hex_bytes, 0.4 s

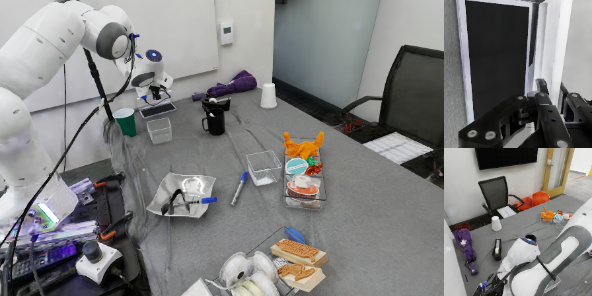R -409 546 1322, -29 77 56, -36 -63 69, 10. Camera 635, -4 57 82, 100 7 0

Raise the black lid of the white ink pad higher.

7F07526F1A1485475CFF8
